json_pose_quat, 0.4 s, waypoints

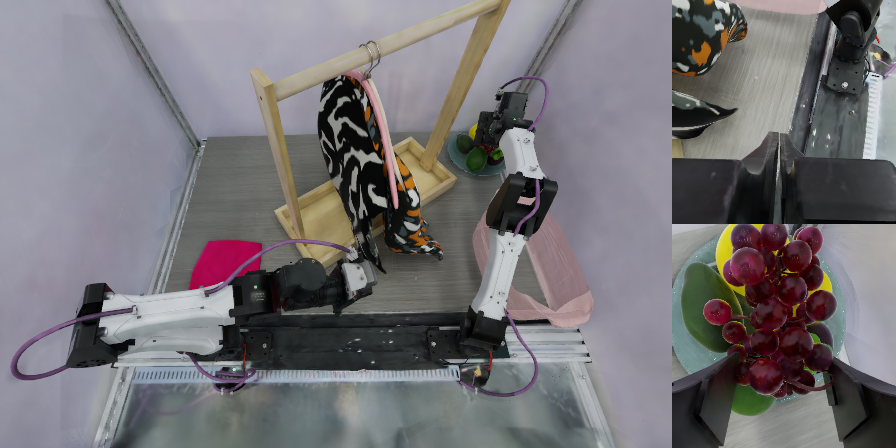R 617 -491 118, 68 -32 -65, -30 -94 15, 69. L 83 -41 220, 22 -91 -36, -97 -23 0, 0. Camera -113 16 852, 50 2 -87, -1 -100 -2
{"right": {"position": [0.617, -0.491, 0.118], "rotation": [0.130, 0.903, -0.110, 0.395], "gripper": 0.069}, "left": {"position": [0.083, -0.041, 0.220], "rotation": [0.348, 0.647, -0.513, 0.444], "gripper": 0.000}}

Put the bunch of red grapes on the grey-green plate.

{"right": {"position": [0.618, -0.492, 0.123], "rotation": [0.131, 0.900, -0.111, 0.401], "gripper": 0.027}, "left": {"rotation": [0.349, 0.646, -0.513, 0.444]}}
